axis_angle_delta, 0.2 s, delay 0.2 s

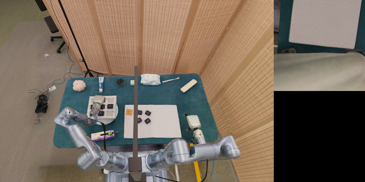R 287 -392 142, 23 38 -90, 95 9 29, 103, tips -24 69 138, -34 157 144, -32 80 87, -47 77 77, -62 78 66. L 469 267 135, 0 -18 -98, 100 -8 2, 48, tips 1 87 125, 17 130 143, 24 77 98, 36 78 78, 52 78 69. Camera -129 -8 1287, 53 -1 -85, -3 -100 -1

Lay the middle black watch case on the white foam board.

right gripper: 10.3; index: 0.0 0.0 0.0
left position: 0.2 1.3 -0.8; rotation: 0.17 -0.08 0.98 1.2; gripper: 5.5; thumb: 0.0 0.0 0.0; index: 0.0 0.0 0.0
